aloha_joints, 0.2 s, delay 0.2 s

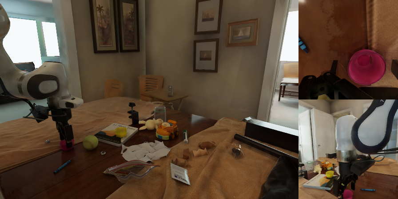R joints 69 21 -29 -136 18 153 26, 398 307 28, 1 -1 -100, 1 100 -1, 88. Camera 207 -453 415, 64 72 -26, 75 -66 -1
[1.196, 0.363, -0.498, -2.380, 0.320, 2.676, 0.462, 0.97]

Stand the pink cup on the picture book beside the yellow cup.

[1.188, 0.362, -0.495, -2.375, 0.333, 2.674, 0.422, 0.98]
